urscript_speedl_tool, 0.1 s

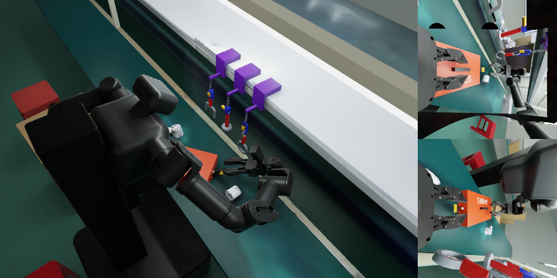R 68 1185 853, -86 43 29, 32 0 95, 39. L -134 1173 922, 84 48 -27, -31 0 -95, 38. Camera 1292, 0 76 65, 100 1 0

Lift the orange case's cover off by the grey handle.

speedl(in_tool([0.000, 0.000, 0.000, 0.00, 0.00, 0.00]), a=5) # right
rq_move(162) # right
speedl(in_tool([-0.031, 0.012, 0.079, -0.04, 0.03, 0.03]), a=5) # left
rq_move(164) # left
